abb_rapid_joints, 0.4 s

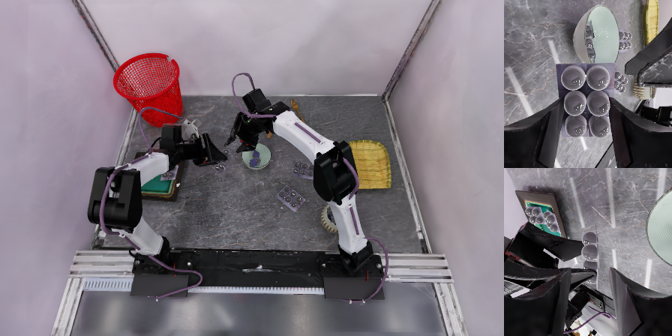R joints 36 126 115 -46 -20 55, 378 81 151, 20 59 -78, -15 -77 -62, 46. L joints -6 95 50 -1 45 -27, 350 133 109, 42 -76 -50, -19 -61 77, 50. Camera -170 -23 956, 49 4 -87, 2 -100 -4
T_ROB_R: MoveAbsJ [35.5,126.1,115.0,-45.7,-20.2,55.2], vmax, fine, tool0;
T_ROB_R: g_MoveTo 45.9;
T_ROB_L: MoveAbsJ [-6.3,94.6,50.3,-0.7,44.6,-26.9], vmax, fine, tool0;
T_ROB_L: g_MoveTo 50.1;

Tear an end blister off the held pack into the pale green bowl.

T_ROB_R: MoveAbsJ [35.7,125.8,115.3,-45.5,-19.8,55.0], vmax, fine, tool0;
T_ROB_R: g_MoveTo 45.6;
T_ROB_L: MoveAbsJ [-6.3,94.1,50.6,0.9,44.2,-27.3], vmax, fine, tool0;
T_ROB_L: g_MoveTo 43.0;
